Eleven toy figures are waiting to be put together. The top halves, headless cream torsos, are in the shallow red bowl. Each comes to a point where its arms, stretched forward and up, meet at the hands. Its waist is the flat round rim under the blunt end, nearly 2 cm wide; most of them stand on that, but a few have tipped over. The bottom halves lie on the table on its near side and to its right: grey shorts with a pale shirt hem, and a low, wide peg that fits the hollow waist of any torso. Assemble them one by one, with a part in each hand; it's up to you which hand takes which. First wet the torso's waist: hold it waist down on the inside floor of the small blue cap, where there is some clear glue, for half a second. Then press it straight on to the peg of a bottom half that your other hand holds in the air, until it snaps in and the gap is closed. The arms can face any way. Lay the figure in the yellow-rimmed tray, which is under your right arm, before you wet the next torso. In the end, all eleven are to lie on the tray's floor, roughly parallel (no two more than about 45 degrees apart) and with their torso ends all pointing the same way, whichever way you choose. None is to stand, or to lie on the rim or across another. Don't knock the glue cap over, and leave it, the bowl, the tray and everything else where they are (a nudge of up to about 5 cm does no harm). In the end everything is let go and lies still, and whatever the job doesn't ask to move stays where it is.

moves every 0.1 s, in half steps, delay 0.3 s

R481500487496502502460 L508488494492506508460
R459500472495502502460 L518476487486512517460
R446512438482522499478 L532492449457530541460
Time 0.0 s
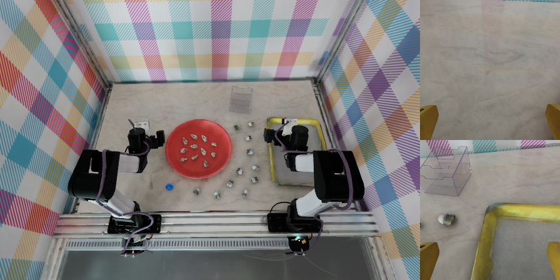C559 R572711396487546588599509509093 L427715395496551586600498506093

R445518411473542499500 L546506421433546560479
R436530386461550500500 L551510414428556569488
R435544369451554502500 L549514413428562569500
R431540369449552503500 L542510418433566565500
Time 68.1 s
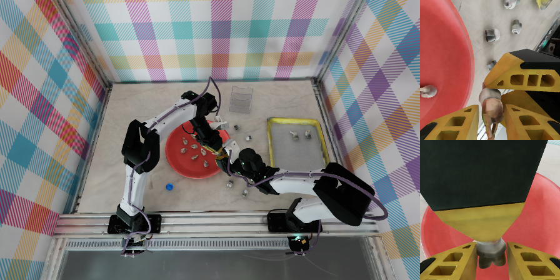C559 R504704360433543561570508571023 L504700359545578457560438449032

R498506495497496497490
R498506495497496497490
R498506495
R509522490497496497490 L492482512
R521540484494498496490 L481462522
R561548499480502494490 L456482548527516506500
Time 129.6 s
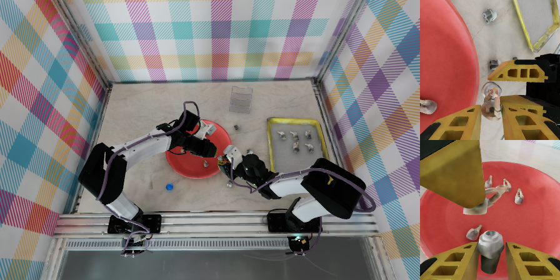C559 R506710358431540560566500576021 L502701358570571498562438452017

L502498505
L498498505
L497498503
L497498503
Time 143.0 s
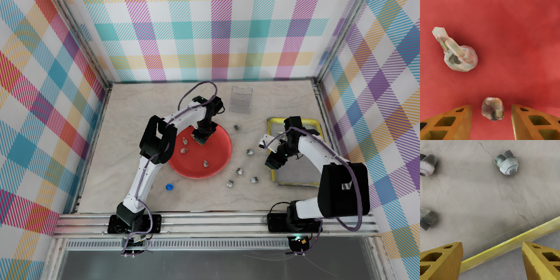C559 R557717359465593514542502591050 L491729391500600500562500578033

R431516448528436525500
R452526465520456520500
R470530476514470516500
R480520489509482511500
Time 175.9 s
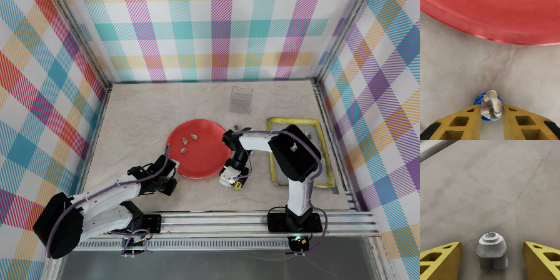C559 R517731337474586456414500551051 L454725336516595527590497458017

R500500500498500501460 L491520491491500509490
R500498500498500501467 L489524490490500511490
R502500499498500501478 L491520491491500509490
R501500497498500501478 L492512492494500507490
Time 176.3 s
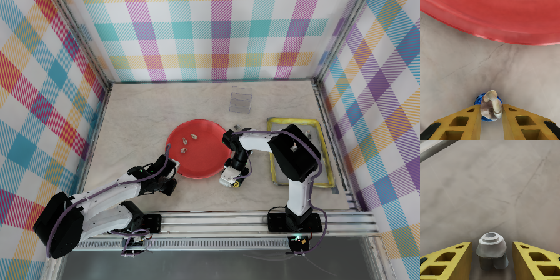C559 R517731337474586456414500551028 L454726336515595526590497458017

R501500497497500499478 L493510494495500504490
R496476502504500505490 L496506495
R490454507511500510490 L496504495
R494432507511516504490 L496504495
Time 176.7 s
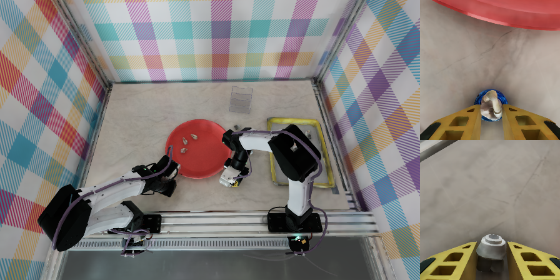C559 R516731337474586456414500551023 L453729334511597521591499458017

R497410508509532496490 L497504497
R498416516510564489490 L497504497
R499436522512592484490 L497502497
R486452541521602497490 L496502495
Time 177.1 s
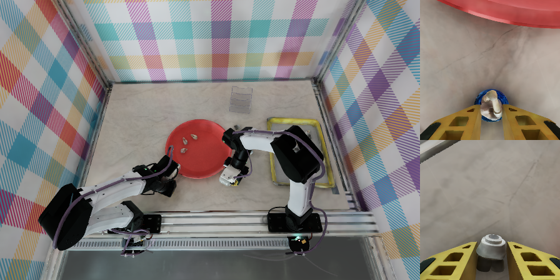C559 R516727338472587459415497552023 L452729334510597521591500458017

R468462560530602513490 L497502497
R461464570530600524490 L497502497
R461458570529598531490 L497502497
R466454566524596540490 L498502495
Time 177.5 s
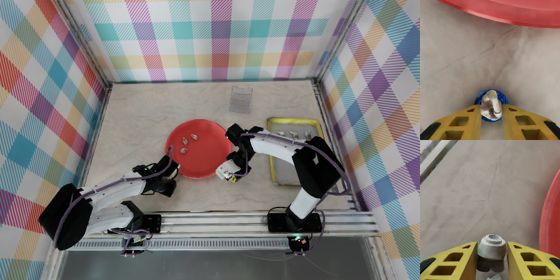C559 R515718340463590477439496579023 L452729334510597521591500458017

R467448565522594545490 L498502496
R467442565521592552490 L497502497
R466436566520590559490 L497502497
R465430564519586568490 L497502497
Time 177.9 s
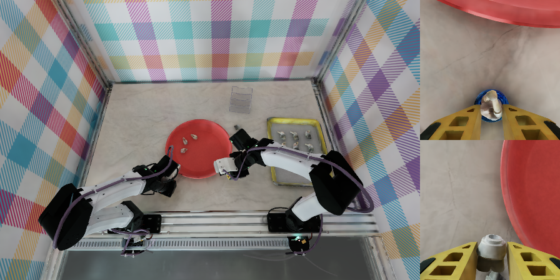C559 R513716345452588503477485596023 L452729334510597521591500457017

R464422566520584574490 L498502496
R464412566519580583490 L498502496
R464402566520576590490 L498502496
R468404562518568590490 L497502497
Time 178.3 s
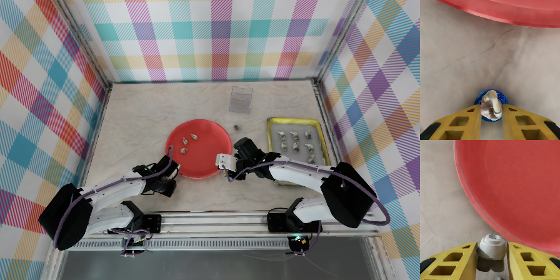C559 R511715349443578526518481597023 L452729334510597521590500457017

R474406555516560589490 L497502497
R478422549511550578490 L497502497
R484444542507542565490 L498502496
R489454533507532551490 L498502496
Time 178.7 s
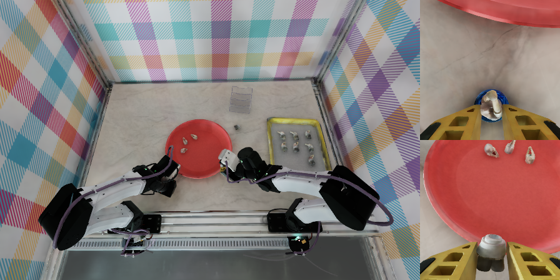C559 R508714352436561546551489586023 L452729334510597521590500457017

R492454527508526542490
R493446525512520536490
R493442523514516531490
R494446520514512527490
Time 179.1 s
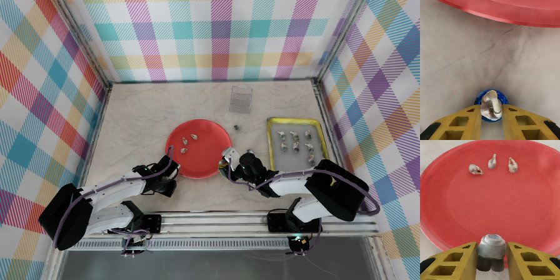C559 R507715355434551555565502576023 L452729334510597521590500457017

R497452517512512523490
R498456514511510519490
R499456513513510518490
R499458513512508517490
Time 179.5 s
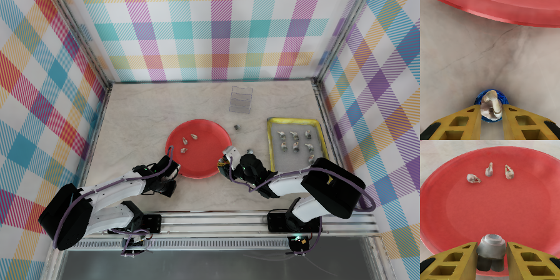C559 R506713356433547557567506574023 L452729334510597521590500457017

R497458512512506517490
R494460511511504515490
R492466508509502511490
R495476504506500508490
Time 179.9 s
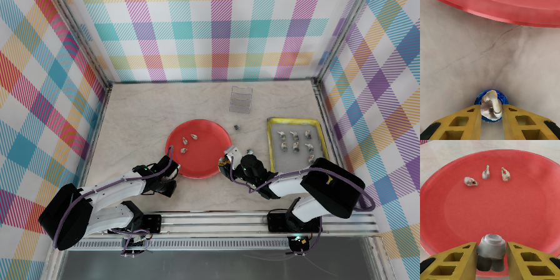C559 R507713357433545560569507572023 L452729334510597521590500457017

R498490501
hold
R499504498
R501506497
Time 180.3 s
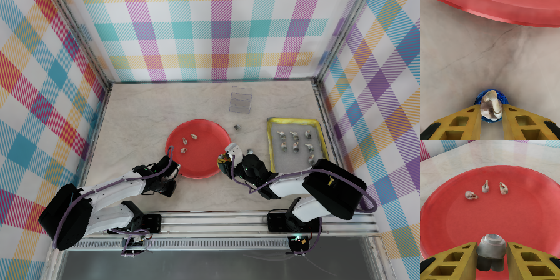C559 R506708358432538563570508571023 L452729334510597521590500457017

R501506497
R499506498
R499504498
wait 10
L505488507507500495490
L511474515513500490490
L511450515511500491490
L513428514509500491490
L538410522491512491490
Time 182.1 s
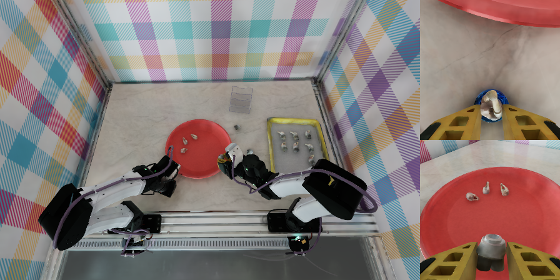C559 R506708358432537563570508571023 L452729334511597521590500457017

L565396533474522490490
L615400539450548472490
L648414528428570455490
L655418528425572444490
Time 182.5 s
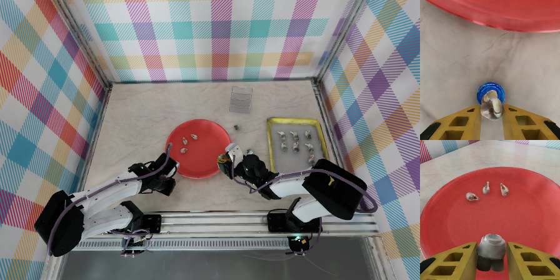C559 R506708358432537563570508571023 L454722336512597521590498456017

L651404529430566437490
L648396553449554435490
L649394570463546436490
L634412561476536445490
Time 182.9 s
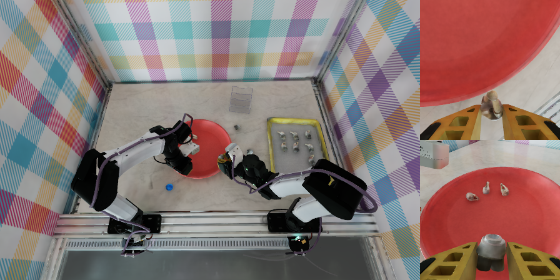C559 R506708358432537563570508571023 L474712347526595485574470439017

L617430547486528454490
L575460502486518469490
L548484474488510479490
L529490463487508486490
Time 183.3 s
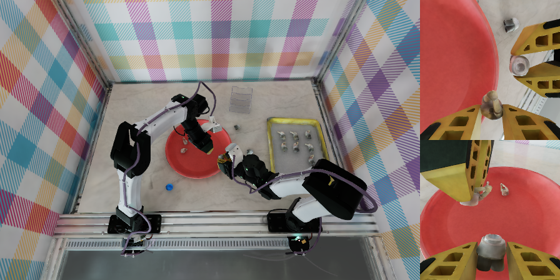C559 R506708358432538563570508571023 L495703361542584466550447432017

L525488472491506489490
L525474491498502486490
L522474495498502486490
L522474495498502486490
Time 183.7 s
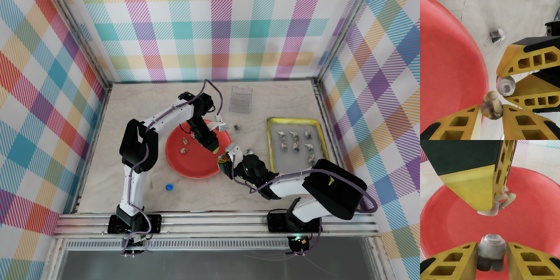C559 R506708358432538563570508571023 L502702362546579460542441432017

L522474495498502486490
L518476496499502487490
L515480500500502489490
L512484501501500493490
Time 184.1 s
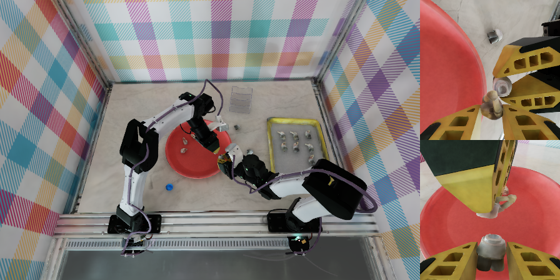C559 R506708358432538562570508571023 L502702361547578458541439432017

L506488504
L503494503
L502494504
L499496503
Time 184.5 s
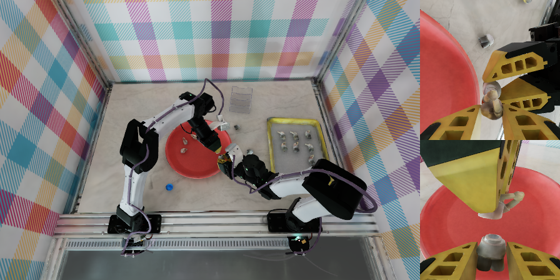C559 R506708358432538562570508571023 L504700360550575457538436433017

hold
hold
hold
R497496503 L497500499
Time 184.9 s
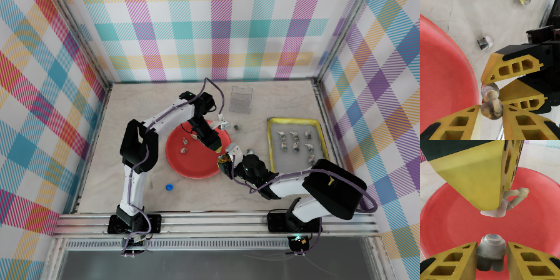C559 R506708358432538562570508571023 L505699361551575458538437432017

R495492504 L495502498499500503490
R490484507503500503490 L495502498
R487474510506500504490 L495502498
R482466514508500508490 L495502498
R481464517508500508490 L495502498
R481460517509500509490 L495502498
R481460517509500509490 L495502498
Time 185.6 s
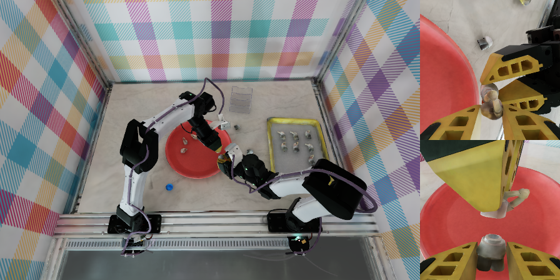C559 R506708359432538562570508571023 L505699361551575458538437432017

R473430523516500517490 L497506493
R465398531524500529490 L498510490497502503490
R465390531527500532490 L499510487495502504490
R468388527528500534490 L502512486495502502490
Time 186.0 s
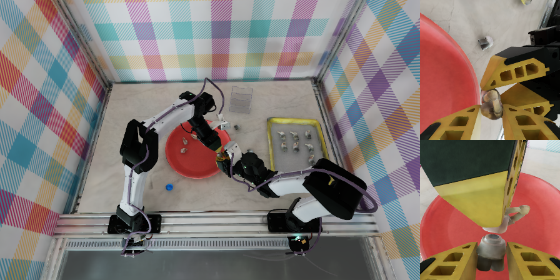C559 R504706360431537563570508571023 L505700361550576458538437432017

R471394524528500534490 L505512487495502502490
R471394524527500532490 L505512487495502502490
R485442511516500517490 L503504492496502500490
R500490500503500503490 L503496497498500496490
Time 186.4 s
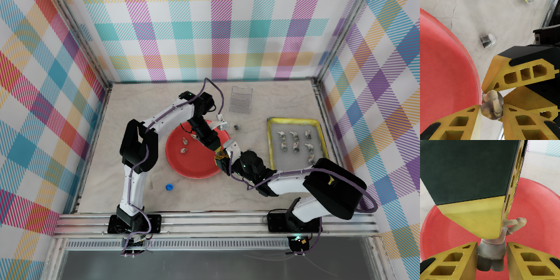C559 R503704361431535563570508571023 L504700361549576458539438432017

R502492499 L505496496
R502494499503500501490 L504496494
R502492499 L504496494
R502492499 L504496494
R502492499 L505496496
R502492499 L505496496
R502494499 L504496494
R502494499 L504496494
R502494499 L503496497
R502492499 L503496497
R502492499 L503496497
R502492499 L503496497
R500494500 L502498499
R500496500 L502498499
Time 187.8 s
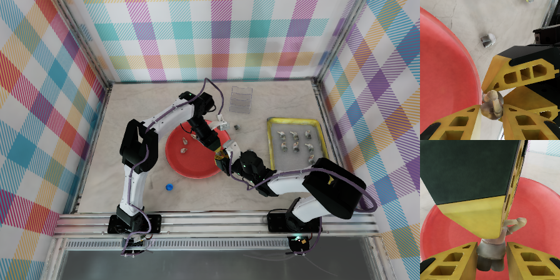C559 R503704361431535563570509571023 L504700361549576458539437432017

R499496503
R499496503
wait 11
L502500499500500500528
L500500500500500500528
L500500500501500502522
L493506505
